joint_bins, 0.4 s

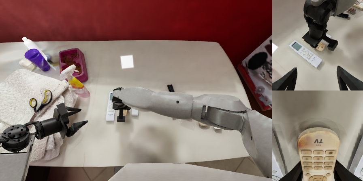R joints -45 -13 90 81 52 13 74, 431 137 19, 9 -1 -100, 2 100 -1, 44. L joints -43 27 27 -131 5 24 63, 309 287 255, 47 -67 -58, -82 -57 0, 61. Torso joints -178. Base. Head 0 64. Camera 161 58 811, 43 0 -90, 0 -100 0

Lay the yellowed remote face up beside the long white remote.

128 128 128 128 128 128 127 167 128 128 128 128 128 128 128 175 128 128 128 128 128 128
